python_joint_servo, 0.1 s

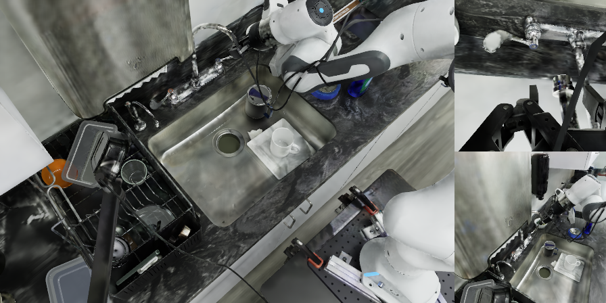R joints -63 32 55 -118 -41 172 9, 722 -67 366, 64 12 -76, -17 98 1, 50. Camera 146 469 1209, 34 -30 -89, -65 -76 1
arm.servo_j([-1.096, 0.557, 0.959, -2.060, -0.722, 3.006, 0.149])
arm.gripper.move(0.050)

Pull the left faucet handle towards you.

arm.servo_j([-1.246, 0.462, 1.112, -2.189, -0.618, 3.020, 0.215])
arm.gripper.move(0.055)
